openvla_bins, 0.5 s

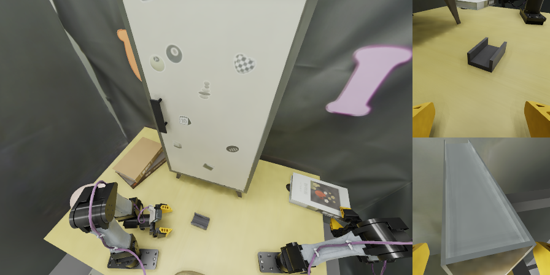R 640 375 833, 4 -55 83, -3 83 55, 92. L -170 385 804, 96 8 26, 13 70 -70, 79. Camera 889, -1 -68 -73

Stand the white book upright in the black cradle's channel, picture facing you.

126 118 134 128 124 118 254 128 128 128 128 128 128 220
